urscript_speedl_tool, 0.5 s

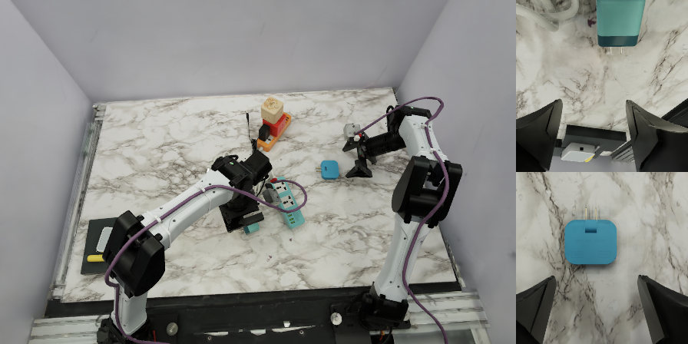R 271 833 463, -77 63 4, 1 -4 100, 89. L -94 809 268, 0 100 -1, 37 -1 -93, 67. Camera 889, -1 89 45, 100 1 0

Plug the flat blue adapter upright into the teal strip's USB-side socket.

speedl(in_tool([0.000, -0.001, 0.002, 0.00, 0.00, 0.01]), a=5) # right
rq_move(0) # right
speedl(in_tool([-0.001, 0.000, -0.001, 0.00, -0.01, -0.01]), a=5) # left
rq_move(62) # left
